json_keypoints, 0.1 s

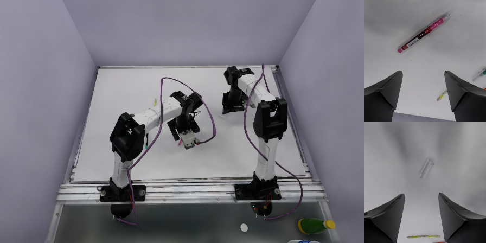R 409 -191 76, 0 -9 -100, -100 10 -1, 53. L 283 39 93, -8 -7 -99, -39 92 -3, 66. Camera -167 45 951, 49 -1 -87, -1 -100 0
{"right": {"points": [408.7, -179.9, 195.7, 444.9, -194.7, 76.6, 372.3, -187.6, 76.0]}, "left": {"points": [293.1, 46.9, 212.1, 266.7, 78.5, 91.4, 300.1, -1.1, 94.1]}}

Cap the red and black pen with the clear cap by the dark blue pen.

{"right": {"points": [409.2, -182.6, 197.9, 443.0, -196.0, 77.9, 370.7, -188.0, 78.7]}, "left": {"points": [293.2, 31.6, 200.4, 267.4, 69.7, 81.3, 296.4, -12.8, 80.7]}}
